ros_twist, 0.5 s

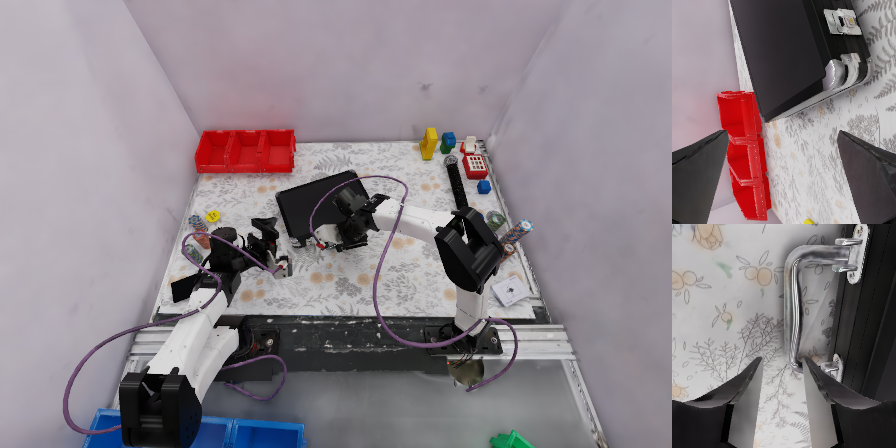R 296 -2 35, 6 39 -92, 92 34 20, 32. L 275 217 123, 65 -62 -44, -50 9 -86, 90. Camera -125 23 849, 51 2 -86, 0 -100 -3

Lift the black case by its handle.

right_twist: {linear: {x: 0.000, y: 0.002, z: 0.001}, angular: {x: 0.00, y: 0.00, z: 0.00}}
right_gripper: {position: 0.032}
left_twist: {linear: {x: 0.000, y: 0.001, z: 0.004}, angular: {x: 0.01, y: -0.01, z: 0.00}}
left_gripper: {position: 0.091}
